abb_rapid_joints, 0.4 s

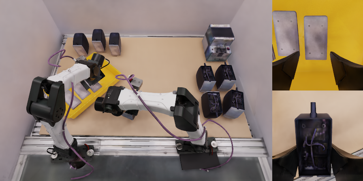R joints 71 116 101 -84 42 103, 196 5 124, 58 -34 -74, -48 -88 3, 62. L joints -22 107 73 -38 -31 -58, 380 223 52, 42 38 -82, 66 -75 -1, 70. Camera -117 -5 842, 47 -2 -88, -6 -100 -1
T_ROB_R: MoveAbsJ [71.1,116.0,100.5,-84.1,41.9,103.4], vmax, fine, tool0;
T_ROB_R: g_MoveTo 62.0;
T_ROB_L: MoveAbsJ [-21.6,106.7,72.6,-37.6,-30.7,-57.5], vmax, fine, tool0;
T_ROB_L: g_MoveTo 69.9;

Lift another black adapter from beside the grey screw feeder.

T_ROB_R: MoveAbsJ [71.0,116.1,97.4,-79.0,41.6,103.0], vmax, fine, tool0;
T_ROB_R: g_MoveTo 40.1;
T_ROB_L: MoveAbsJ [-20.4,108.3,72.8,-34.7,-30.1,-55.7], vmax, fine, tool0;
T_ROB_L: g_MoveTo 69.2;
